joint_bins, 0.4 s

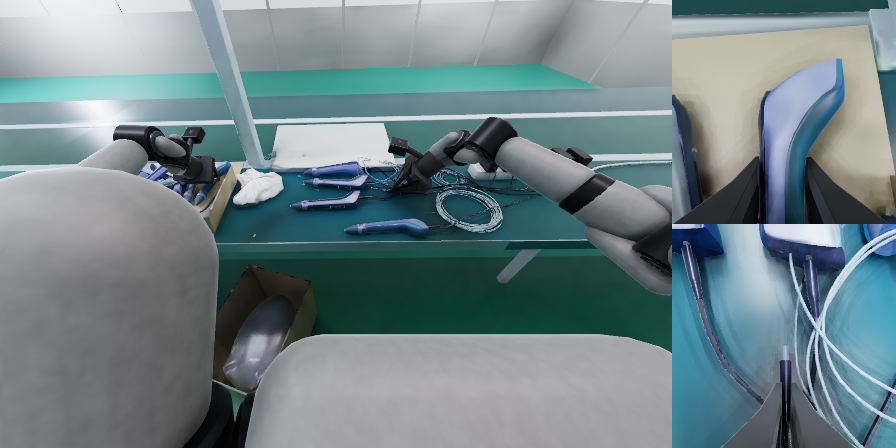R joints -38 45 -32 -108 13 41 -62, 562 -90 13, 14 60 -79, 98 -22 0, 5. L joints -39 57 -21 -79 61 49 -7, 627 438 17, 64 -3 -76, -3 -100 1, 25. Torso joints 440. Base. Camera 65 59 402, 69 2 -72, 1 -100 -2

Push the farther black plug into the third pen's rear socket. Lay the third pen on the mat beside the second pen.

126 128 128 125 130 133 128 0 112 126 129 131 129 147 126 0 128 128 128 128
